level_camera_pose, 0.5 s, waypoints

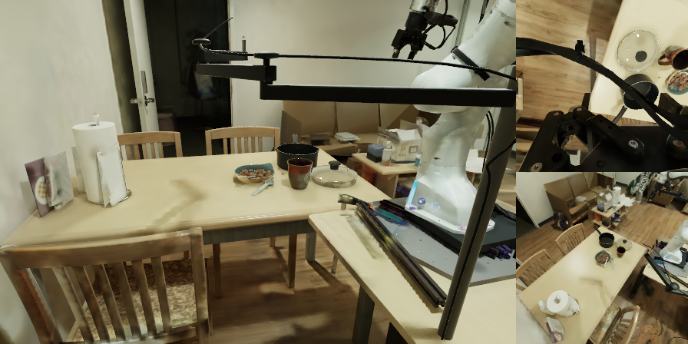R 555 9 1231, -17 97 19, -87 -6 -48, 87. Camera 509, 0 35 94, 100 0 0
R639502558483597519413494452087

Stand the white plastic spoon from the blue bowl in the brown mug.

R624508556485598516420498440034
